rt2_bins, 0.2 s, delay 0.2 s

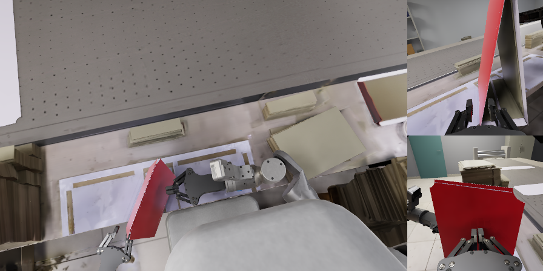R 221 119 176, 6 100 -5, 100 -6 -1, 3. L 155 274 65, 87 -50 1, -49 -86 -13, 27. Camera 128 52 840, 31 -7 -95, -22 -98 0

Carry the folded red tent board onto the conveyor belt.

0 133 114 129 127 128 125 196 125 127 126 117 133 130 152
